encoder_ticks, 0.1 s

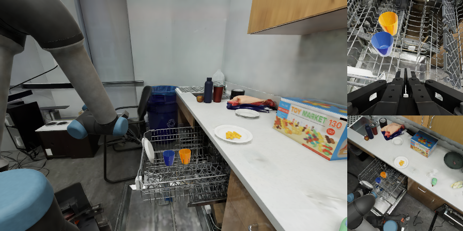R joints -143 -65 131 -171 -130 56, 400 272 834, 54 -39 -74, -46 -88 13, 1. Camera 93 -335 1234, 64 68 -36, 73 -69 -1
421,1309,3542,99,571,2690,1

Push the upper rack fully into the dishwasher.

519,1463,3531,-7,430,2861,0
